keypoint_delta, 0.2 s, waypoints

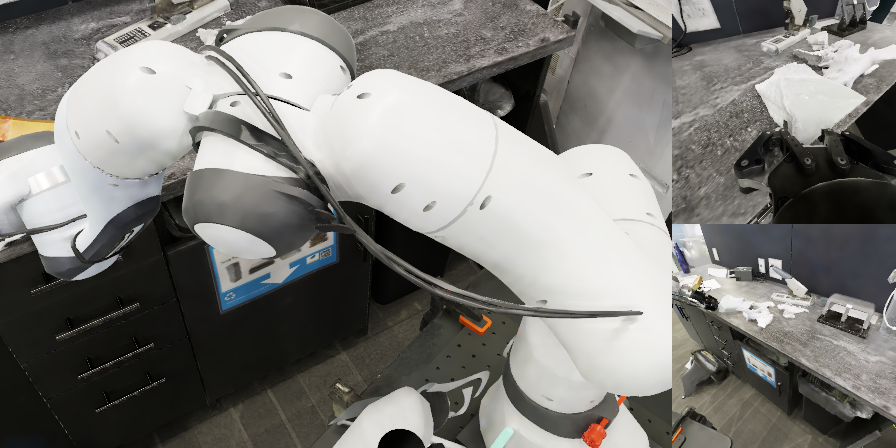R -402 782 786, 9 60 80, 99 0 -11, 50. Camera 812, 0 75 66, 100 0 0

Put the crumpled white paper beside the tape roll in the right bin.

R505460496540502495461502503
